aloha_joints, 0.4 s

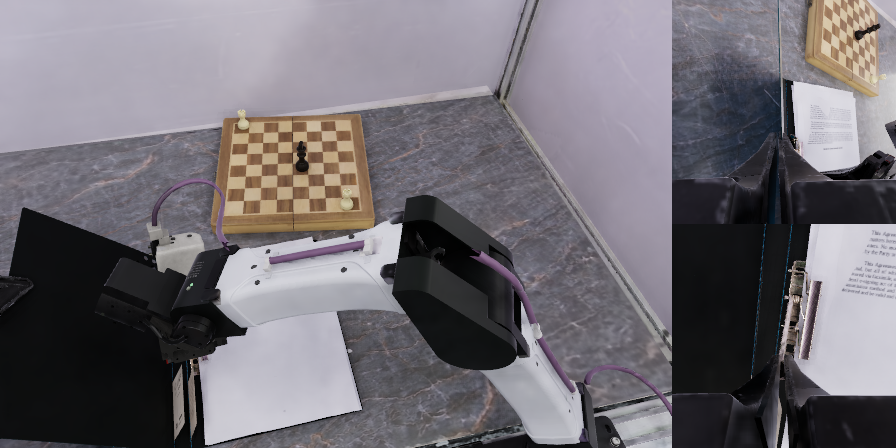R joints 66 124 95 -34 25 54, 246 137 57, 55 21 -81, 14 -98 -15, 5. L joints 27 59 35 -10 43 -20, 301 315 180, 85 -34 -40, 0 -76 65, 2. Camera -116 14 717, 62 -15 -77, -22 -98 1
[0.464, 1.021, 0.619, -0.171, 0.748, -0.357, 0.02, 1.149, 2.164, 1.665, -0.599, 0.440, 0.946, 0.06]

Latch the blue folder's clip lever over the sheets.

[0.464, 1.021, 0.620, -0.171, 0.748, -0.356, 0.00, 1.199, 2.154, 1.598, -0.539, 0.529, 0.987, 0.06]
